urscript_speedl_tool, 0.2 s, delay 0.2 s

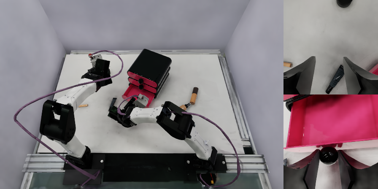R -58 919 484, 27 39 88, 80 41 -43, 29. L -239 818 579, -24 69 68, 94 1 33, 51. Camera 959, -1 86 51, 100 2 0

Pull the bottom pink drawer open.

speedl(in_tool([-0.025, 0.003, -0.044, -0.01, -0.08, 0.00]), a=5) # right
rq_move(255) # right
speedl(in_tool([0.000, 0.000, 0.000, 0.00, 0.00, 0.00]), a=5) # left
rq_move(106) # left
